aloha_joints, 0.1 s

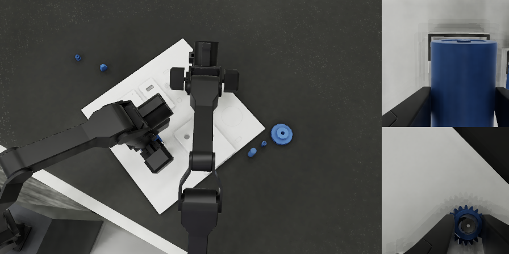R joints 17 146 127 -40 0 0, 589 -69 32, 50 15 -85, 29 -96 0, 11. L joints -36 116 92 -56 -1 -5, 344 2 65, 15 -9 -99, -51 -86 0, 30. Camera 185 -180 897, 27 11 -96, 34 -94 -1
[-0.626, 2.025, 1.602, -0.975, -0.010, -0.086, 0.35, 0.300, 2.548, 2.224, -0.692, 0.005, 0.000, 0.13]

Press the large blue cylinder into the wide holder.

[-0.625, 2.025, 1.596, -0.969, -0.008, -0.084, 0.27, 0.301, 2.548, 2.231, -0.703, 0.006, 0.001, 0.32]
